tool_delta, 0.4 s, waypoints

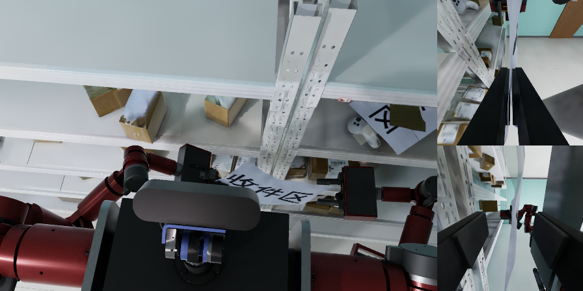R 300 1095 361, -99 14 9, -9 1 -100, 50. L 13 1080 378, 83 55 -9, -10 -1 -99, 2. Camera 1127, 0 91 42, 100 0 0

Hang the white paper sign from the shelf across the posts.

R500500506500500500501 L500500500500500500498
